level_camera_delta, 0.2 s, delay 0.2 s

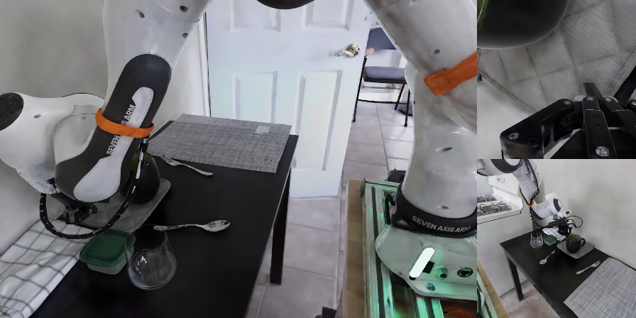R -347 475 563, -4 90 44, 8 45 -89, 1. Camera 511, -1 52 85, 100 2 0

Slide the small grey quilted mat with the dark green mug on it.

R505512507499500500500
